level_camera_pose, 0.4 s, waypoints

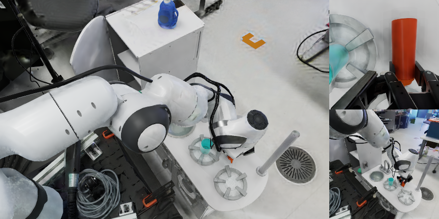R 279 1076 435, -1 100 8, 100 2 -8, 32. Camera 1113, 0 86 52, 100 0 0
R570769359499600508600502492032

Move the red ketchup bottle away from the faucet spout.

R572772360501599510600500492000
